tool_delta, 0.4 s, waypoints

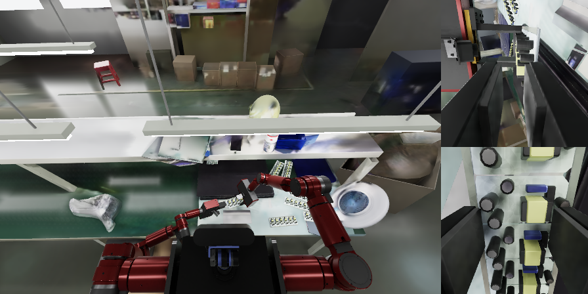R 105 1116 563, -34 94 0, -38 -14 91, 41. L -8 1078 513, 86 31 41, -34 94 0, 13. Camera 1258, -2 73 68, 100 2 0

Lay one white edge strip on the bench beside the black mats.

R500500500500500500459 L500519521501500501498
